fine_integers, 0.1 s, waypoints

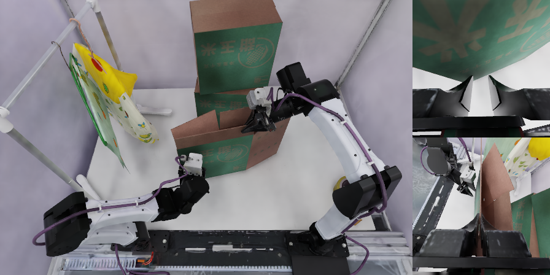R 273 -49 323, -15 90 -41, 96 23 16, 2. L 220 112 109, 90 -14 -42, -16 -99 -1, 36. Camera -147 24 953, 53 5 -85, 3 -100 -5
27335,-4867,32331,-12421,-17479,-9831,196,22035,11171,10864,25773,-2153,16508,3584

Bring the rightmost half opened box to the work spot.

27182,-5086,31950,-12448,-17389,-9763,2028,22107,11156,10916,25783,-2041,16488,3618
